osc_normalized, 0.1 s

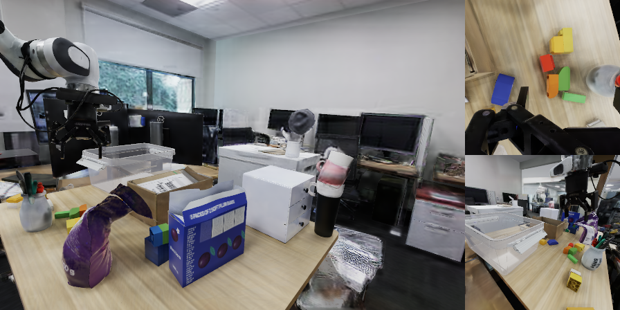R 410 145 185, -19 -29 -94, -93 35 8, 88. Camera 143 -584 359, 80 56 -21, 59 -81 6

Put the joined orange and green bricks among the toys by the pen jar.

[-0.003, 0.002, 0.000, 0.003, 0.005, 0.001, -1.00]
